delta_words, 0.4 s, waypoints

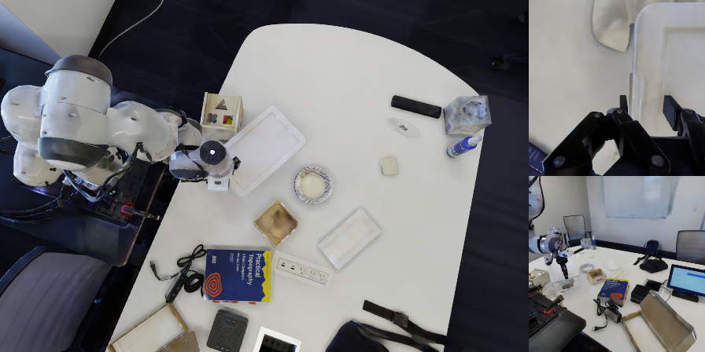R -142 1291 252, 0 100 0, 75 0 67, 44. Camera 1423, 0 98 19, 100 0 0

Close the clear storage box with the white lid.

R right 19 up 108 near 3 tipaway 0 open 1
